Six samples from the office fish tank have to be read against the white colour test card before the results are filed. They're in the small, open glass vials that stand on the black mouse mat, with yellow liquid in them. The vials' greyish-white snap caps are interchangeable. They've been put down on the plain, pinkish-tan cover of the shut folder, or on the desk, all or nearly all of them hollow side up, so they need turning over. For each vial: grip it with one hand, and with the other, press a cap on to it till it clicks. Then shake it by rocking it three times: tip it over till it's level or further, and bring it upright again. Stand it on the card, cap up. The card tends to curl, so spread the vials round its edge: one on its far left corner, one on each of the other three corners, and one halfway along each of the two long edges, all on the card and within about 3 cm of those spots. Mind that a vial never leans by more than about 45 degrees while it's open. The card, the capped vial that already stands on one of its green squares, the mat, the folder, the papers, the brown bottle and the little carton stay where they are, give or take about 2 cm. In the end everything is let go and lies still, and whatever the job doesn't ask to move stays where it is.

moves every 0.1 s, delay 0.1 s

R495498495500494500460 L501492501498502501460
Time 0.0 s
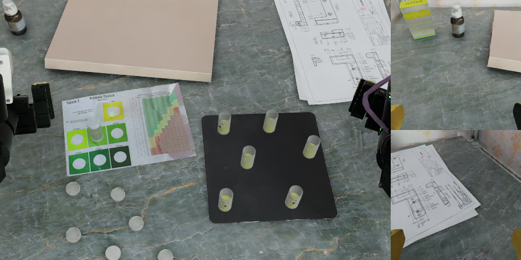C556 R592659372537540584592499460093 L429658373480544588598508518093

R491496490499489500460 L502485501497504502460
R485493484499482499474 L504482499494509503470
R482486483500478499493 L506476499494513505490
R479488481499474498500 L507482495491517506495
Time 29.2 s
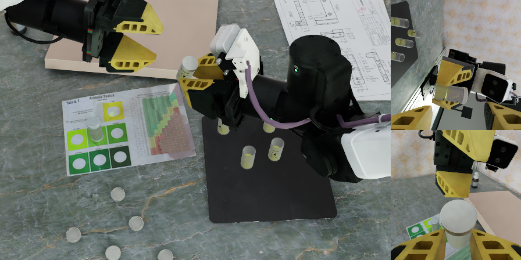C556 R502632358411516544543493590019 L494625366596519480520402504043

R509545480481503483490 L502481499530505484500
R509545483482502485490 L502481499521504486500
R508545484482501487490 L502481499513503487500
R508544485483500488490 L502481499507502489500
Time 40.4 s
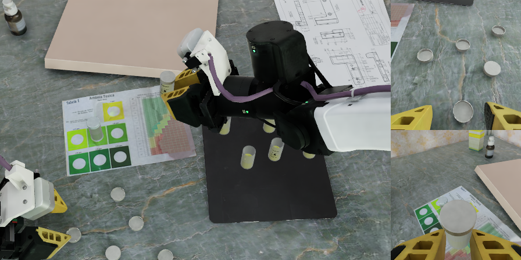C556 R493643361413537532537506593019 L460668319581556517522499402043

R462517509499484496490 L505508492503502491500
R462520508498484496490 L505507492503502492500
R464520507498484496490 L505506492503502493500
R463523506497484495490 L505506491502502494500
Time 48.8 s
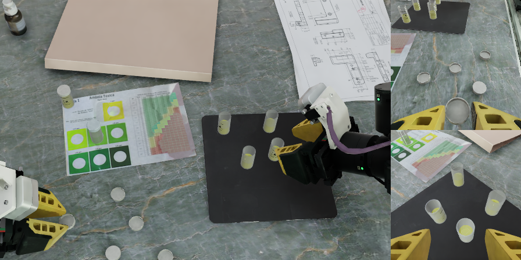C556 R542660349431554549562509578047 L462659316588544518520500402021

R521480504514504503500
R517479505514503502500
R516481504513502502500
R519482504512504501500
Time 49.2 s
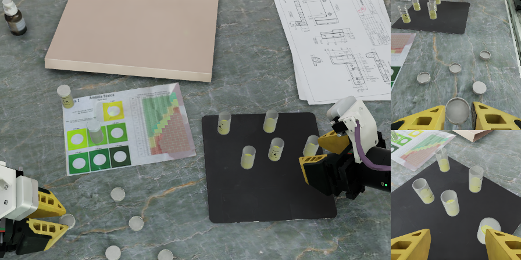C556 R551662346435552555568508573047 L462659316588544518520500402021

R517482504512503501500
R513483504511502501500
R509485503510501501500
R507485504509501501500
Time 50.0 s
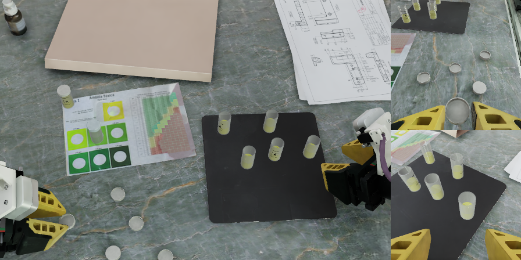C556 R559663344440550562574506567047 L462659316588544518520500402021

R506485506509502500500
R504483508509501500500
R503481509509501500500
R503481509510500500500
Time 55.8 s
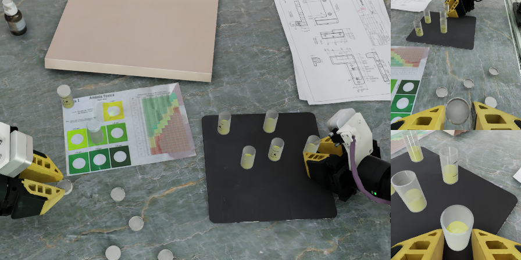C556 R554674354437544564571499570021 L462648326589543515520493402021

R501501499499500500482 L512471517478497489490
R500501499499500500482 L513472519477497489490
R500501499499500500482 L514471520476497489490
L513475517480498491490
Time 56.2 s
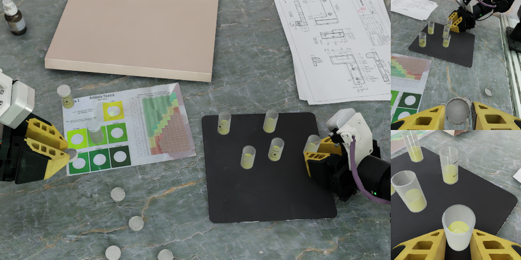C556 R554674354437544564571499570020 L465639333592538510521474406021

R500499499 L515475519479498491490
R500497499 L517475521476499491490
R500496499 L514480517480499492490
R500493499 L516480519478499492490
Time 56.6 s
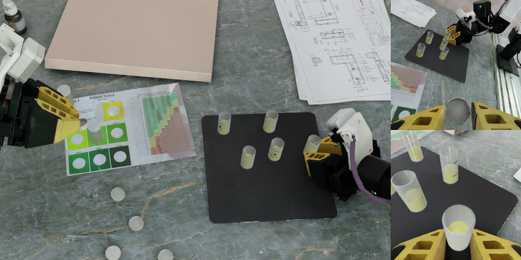C556 R554673354437545564571500570020 L469632341594534504519457412021

R500491499 L518479520475499492490
R500489499 L524477526473501491490
R500489499 L525478528471501491490
R500490499500499501490 L527481525470501492490
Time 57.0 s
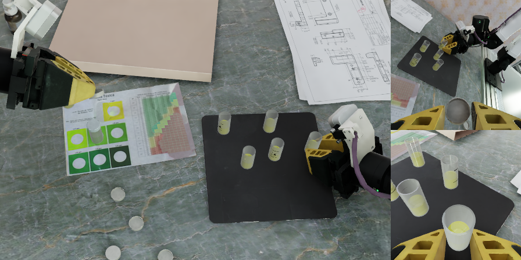C556 R554671354437544564571499570020 L474626350596529497516439422021

R500491499 L528483523469501492490
R500487499500498502490 L529485521469501493490
R499481498500496503490 L530487522469502494490
R495468498502494505490 L529490520470502495490
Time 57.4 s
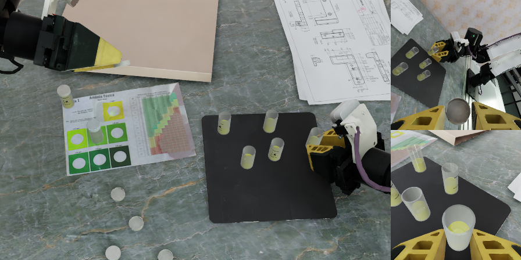C556 R553667354437544564571499570020 L483622358597522489511420441021

R493461498502492507490 L528493518471503495490
R493467496501492507490 L522495512476502496490
R485471496500490508490 L518496509481502497490
R477475496499489510490 L514497506484502497490
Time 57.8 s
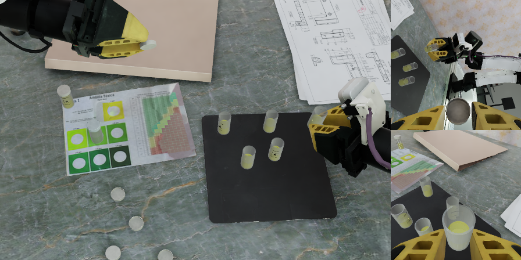C556 R552655356431536563567498574020 L491620364597516482508408461021

R474474498500489510490 L513497506487502497490
R465474501502488511490 L510499503478500500490
R460475503504487511490 L506500500469498503490
R458477506505488511490 L504499500465497504490
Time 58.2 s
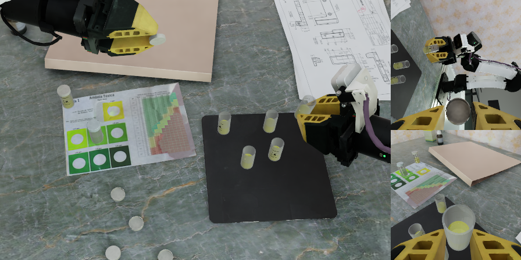C556 R546650356425532557561503579020 L493620366597513480507404471021

R458478509507489511490 L504500500457496506490
R457476511509490512490 L504500500450495508490
R458476512510490512490 L504500501448495508490
R458475512511491512490 L504500500445494509490
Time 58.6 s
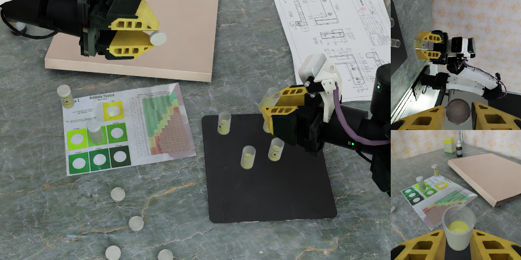C556 R530647358414523546549509587020 L494620366597513480516402515021

R458473512511491513490 L504501500443494509490
R460473511511491512490 L504501500445494509490
R460473511510492512490 L503500499445495509490
R460473510510491513490 L503499499444495509490
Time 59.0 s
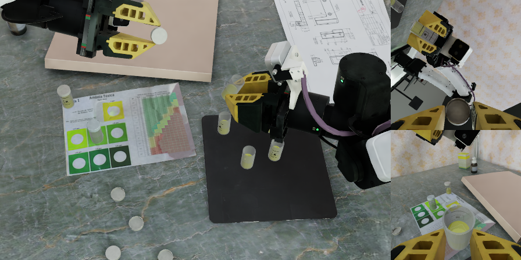C556 R517643361408512538539508592020 L494620366597512480523427564021

R462476509509492512490 L503498499446495509490
R467479507508492511490 L503499500451495508490
R474481504507493510490 L503501500458496507490
R478482503507494509490 L503501500465497505490
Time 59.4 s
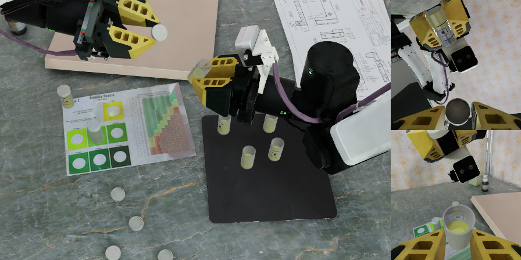C556 R505638365405501530530506595020 L494620366597512480523467592021

R482486501506494508490 L503501500472498504490
R485489499505495506490 L503501500477498503490
R489491498504496505490 L503501500482499502490
R490493498504496504490 L503501500487499501490
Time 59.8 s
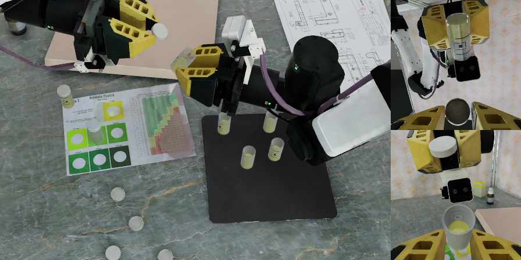C556 R499635366404494526526505597020 L494620366597512480521492597021

R490494499504497504490 L503501500492500500490
R489495499503497503490 L503501500494500499490
R490496499503497503490 L503501500497500499490
R491496499503498502490 L503501500497500498490
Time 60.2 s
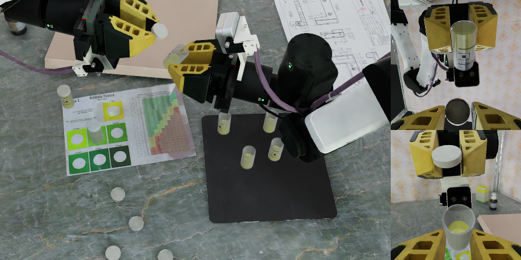C556 R497634367403492524523504597020 L494620366597512480520499598021

R494498499502498502490 L503502500
R496500499 L503501499
R497501499 L502500499
R498501498
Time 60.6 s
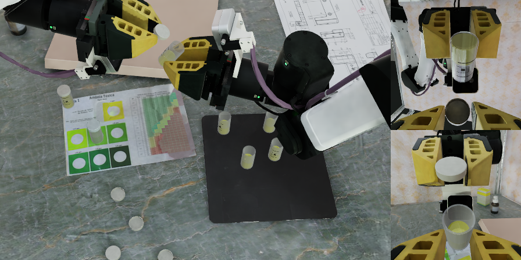C556 R495632367403490522522503597020 L494620366597510480520502598021

R498501498 L500498499
R498501498 L499497499
R498501498 L499497498
R499500499 L499497498
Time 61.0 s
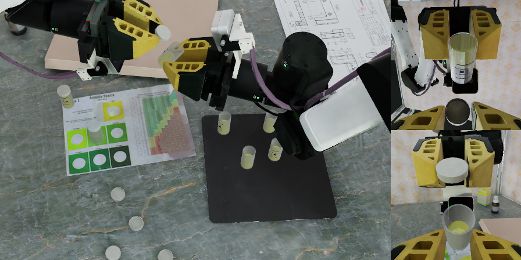C556 R495633367403490522522503598020 L495621366597510480520502598021

R499498499 L499497498
L499497499
L499497499
L499497499
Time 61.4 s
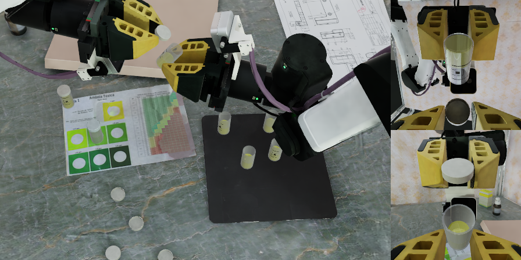C556 R495632366403489521520502598020 L495621366597510480520502598021

L499497499
L500497499
R499498501501501500490 L500497499500500501506
R499495502 L500498499
